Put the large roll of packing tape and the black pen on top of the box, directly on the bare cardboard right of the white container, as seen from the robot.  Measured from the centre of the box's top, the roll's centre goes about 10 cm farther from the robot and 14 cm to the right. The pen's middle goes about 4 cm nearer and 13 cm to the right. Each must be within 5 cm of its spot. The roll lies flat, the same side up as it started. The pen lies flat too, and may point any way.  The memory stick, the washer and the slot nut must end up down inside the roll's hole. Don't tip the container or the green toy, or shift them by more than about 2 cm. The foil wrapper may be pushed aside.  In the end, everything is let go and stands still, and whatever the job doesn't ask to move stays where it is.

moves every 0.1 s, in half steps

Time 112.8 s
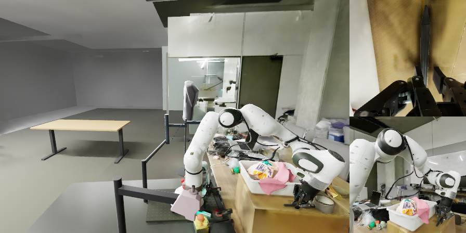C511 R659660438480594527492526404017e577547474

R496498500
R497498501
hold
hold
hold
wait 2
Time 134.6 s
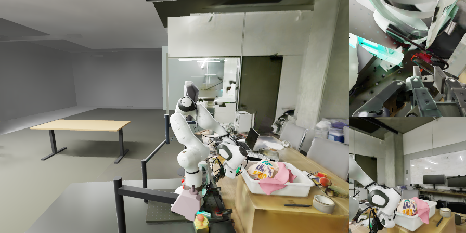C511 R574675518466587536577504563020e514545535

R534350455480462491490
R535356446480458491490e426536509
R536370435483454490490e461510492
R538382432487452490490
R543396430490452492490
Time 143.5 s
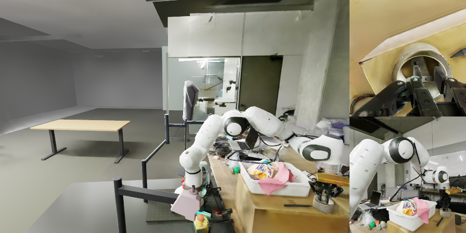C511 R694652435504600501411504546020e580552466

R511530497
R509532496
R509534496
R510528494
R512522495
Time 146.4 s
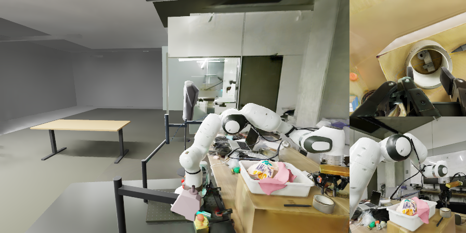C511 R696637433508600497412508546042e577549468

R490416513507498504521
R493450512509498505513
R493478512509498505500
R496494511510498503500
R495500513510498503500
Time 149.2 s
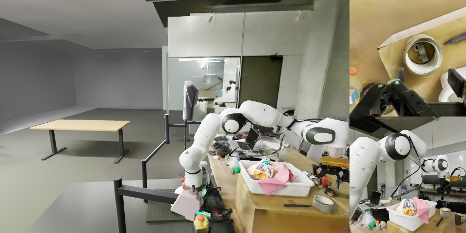C511 R695629435506600501411505545059e577548468

done
